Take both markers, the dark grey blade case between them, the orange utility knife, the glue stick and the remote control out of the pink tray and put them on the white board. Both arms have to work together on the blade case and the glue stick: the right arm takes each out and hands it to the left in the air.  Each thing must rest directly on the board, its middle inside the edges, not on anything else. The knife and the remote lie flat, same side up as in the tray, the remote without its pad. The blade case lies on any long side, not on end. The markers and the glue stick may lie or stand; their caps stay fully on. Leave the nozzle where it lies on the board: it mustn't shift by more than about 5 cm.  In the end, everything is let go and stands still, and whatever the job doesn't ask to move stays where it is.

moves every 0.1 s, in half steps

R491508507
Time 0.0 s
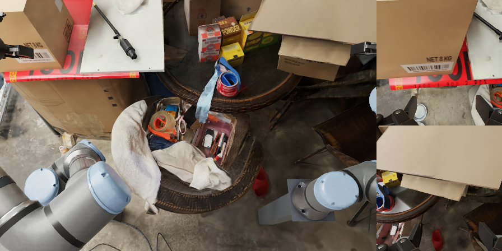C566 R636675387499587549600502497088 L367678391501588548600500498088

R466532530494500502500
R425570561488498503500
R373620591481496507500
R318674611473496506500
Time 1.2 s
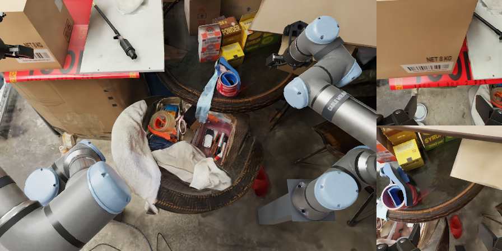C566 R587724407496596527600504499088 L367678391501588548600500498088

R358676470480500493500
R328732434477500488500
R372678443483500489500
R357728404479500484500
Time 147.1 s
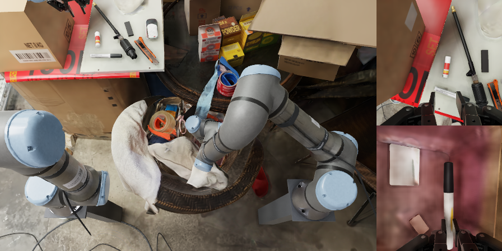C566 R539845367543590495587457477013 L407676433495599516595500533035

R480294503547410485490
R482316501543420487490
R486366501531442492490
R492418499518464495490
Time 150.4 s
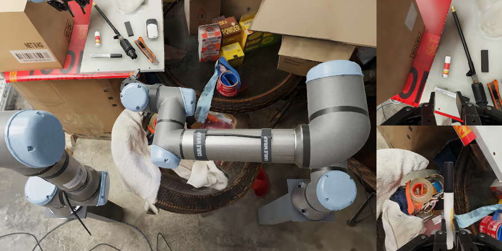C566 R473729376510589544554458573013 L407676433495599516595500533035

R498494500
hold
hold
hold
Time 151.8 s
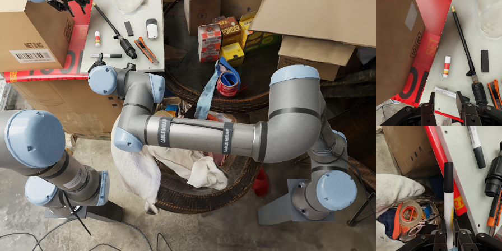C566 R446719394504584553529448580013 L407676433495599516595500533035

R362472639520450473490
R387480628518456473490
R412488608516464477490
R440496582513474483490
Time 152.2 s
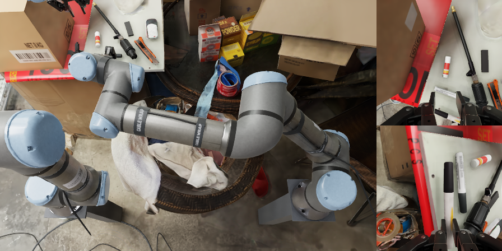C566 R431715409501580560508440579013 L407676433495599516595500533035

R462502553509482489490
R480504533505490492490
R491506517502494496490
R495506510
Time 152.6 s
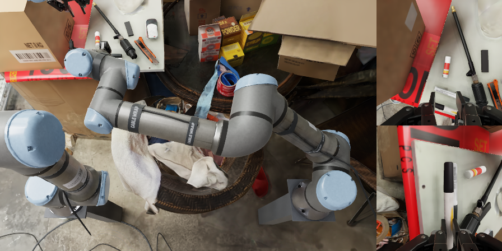C566 R427715414500578562501438578013 L407676433495599516595500533035

R500508506
R500508504
R500508502
R500506502
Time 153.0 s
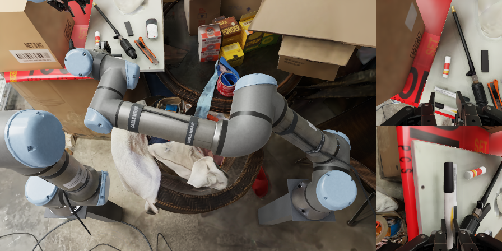C566 R427715415500578563501437578013 L407676433495599516595500533035

R500506500
hold
hold
hold
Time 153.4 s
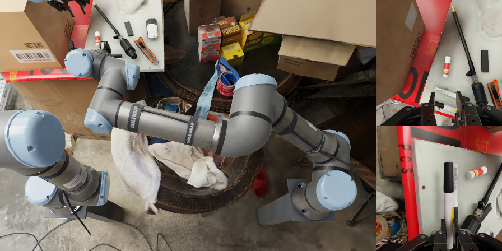C566 R427716415501578563501437578013 L407676433495599516595500533035

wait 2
R500510500
R500522500
R500520500
R500520500
R500516500
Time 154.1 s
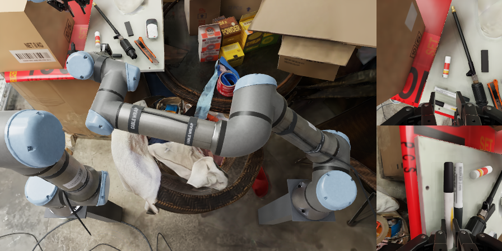C566 R427719415501578562501438578013 L407676433495599516595500533035

R500512500
R500506500
hold
hold
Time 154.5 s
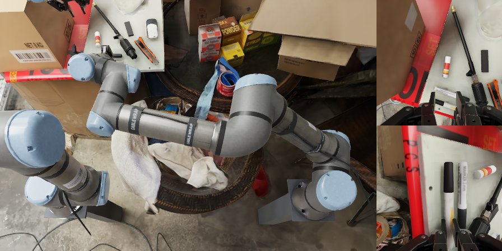C566 R427721415501578562500438578013 L407676433495599516595500533035

R500496500500500500514
R500494500500500500513
R500494500500500500513
R500494500500500500513
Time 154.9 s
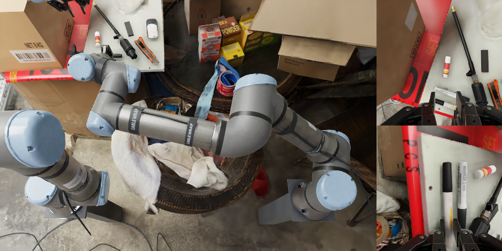C566 R427721415501578562500438578022 L407676433495599516595500533035

R498490496500500500510
R499486492
R499478488
R499472486
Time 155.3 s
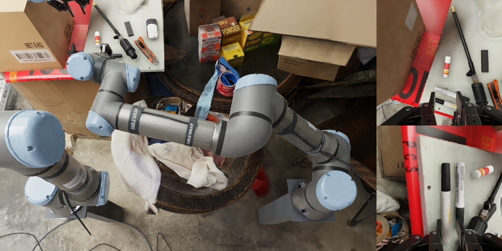C566 R427719414501578562500438578027 L407676433495599516595500533035

R499466488
R499460490
R499456492
R500458494
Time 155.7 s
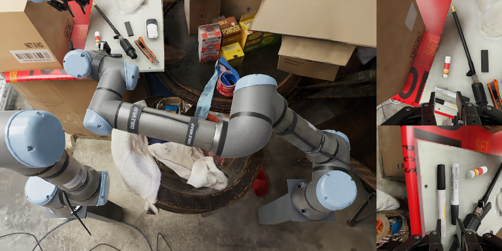C566 R427714413501578562501438578027 L407676433495599516595500533035

R505460492500500500534
R509462491500500500534
R513462489500500500534
R517458489500500500534
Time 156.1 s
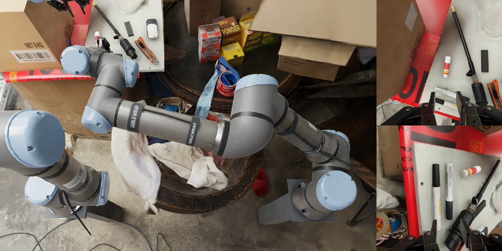C566 R428709412501578562501438578047 L407676433495599516595500533035

R515466491500500500521
R517470489500500500533
R521472485500500500527
R525472484500500500527
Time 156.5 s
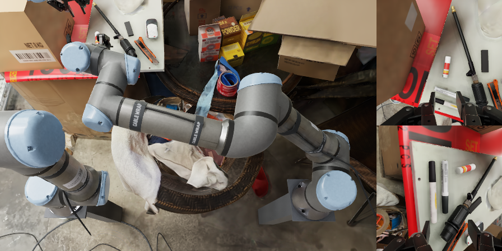C566 R430704411501578562501438578067 L407676433495599516595500533035

R527470482500500500527
R529470482500500500515
R525474484
R527476482
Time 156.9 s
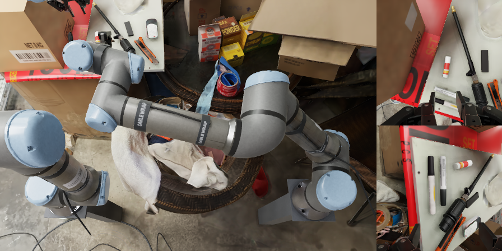C566 R434700409501578562501438578088 L407676433495599516595500533035

R529478482
R531480480
R534480478
R534480478
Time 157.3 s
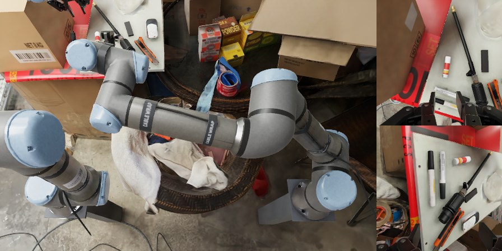C566 R437697406501578562501438578088 L407676433495599516595500533035

R525486484
R517492487
R509496493
R504500496
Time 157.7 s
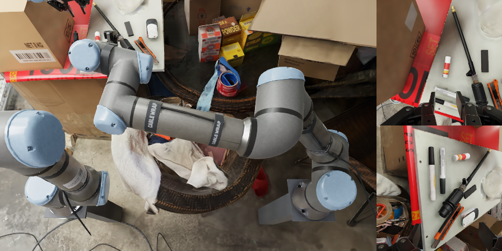C566 R440696405501578562501438578088 L407676433495599516595500533035

hold
hold
hold
hold
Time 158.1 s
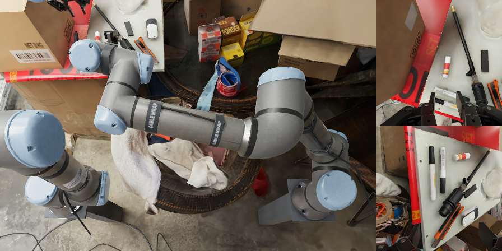C566 R440696405501578562501438578088 L407676433495599516595500533035

hold
hold
hold
hold
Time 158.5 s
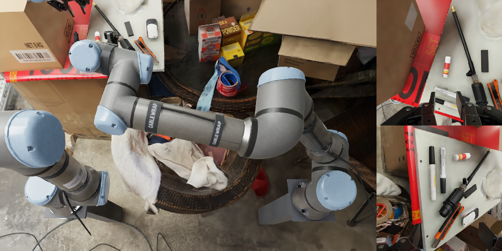C566 R440696405501578562501438578088 L407676433495599516595500533035

hold
hold
hold
hold
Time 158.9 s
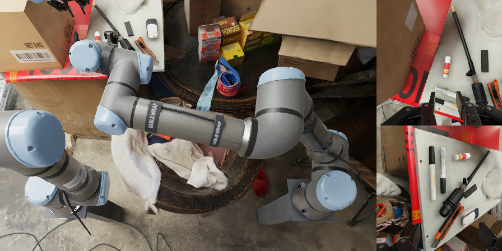C566 R440696405501578562501438578088 L407676433495599516595500533035

hold
hold
hold
hold
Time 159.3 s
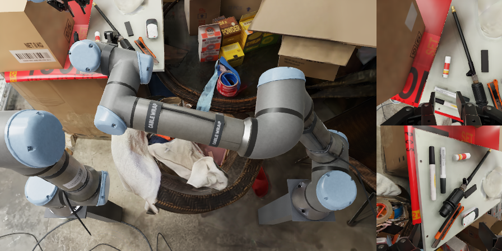C566 R440696405501578562501438578088 L407676433495599516595500533035

done
